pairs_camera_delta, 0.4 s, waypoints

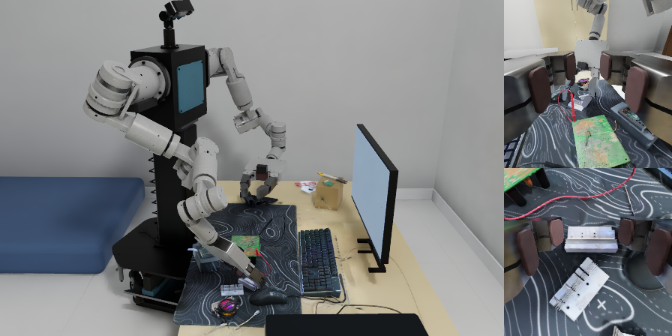R -3 383 1685, 42 58 70, 71 27 -65, 76. L -2 93 1799, -27 41 -87, -96 -6 27, 46. Camera 962, 0 -94 -34

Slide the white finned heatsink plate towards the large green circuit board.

R: position x=-16 y=-5 z=+17 rotation rx=+0.1 ry=-6.0 rz=-2.2 grip=-1 | L: position x=-2 y=+1 z=+1 rotation rx=+0.0 ry=+0.1 rz=-0.1 grip=-1
